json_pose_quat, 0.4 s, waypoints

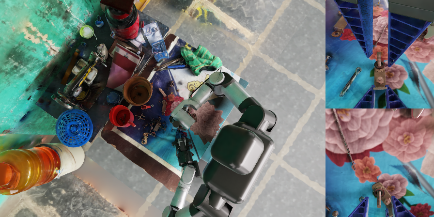R 282 -40 31, 0 0 -100, -98 -18 0, 29. L 256 -9 11, 61 -70 -37, -76 -65 0, 15. Camera 328 72 1501, 6 -10 -99, -85 -52 0
{"right": {"position": [0.282, -0.040, 0.031], "rotation": [0.001, 0.768, -0.641, -0.001], "gripper": 0.029}, "left": {"position": [0.256, -0.009, 0.011], "rotation": [0.232, 0.754, -0.345, 0.509], "gripper": 0.015}}

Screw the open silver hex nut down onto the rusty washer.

{"right": {"position": [0.350, -0.043, 0.063], "rotation": [-0.020, 0.604, -0.796, 0.006], "gripper": 0.023}, "left": {"rotation": [0.232, 0.753, -0.345, 0.509], "gripper": 0.000}}
